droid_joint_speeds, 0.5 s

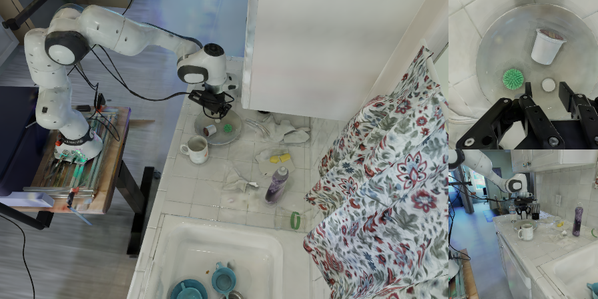R joints 12 17 -5 -108 1 127 -51, 622 73 304, 3 -1 -100, -84 54 -3, 41. Camera 683 -743 1308, -2 53 -84, 100 4 0

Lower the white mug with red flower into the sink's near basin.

[-0.23, -0.16, -0.18, -0.12, 0.01, -0.04, -0.09, 0.54]
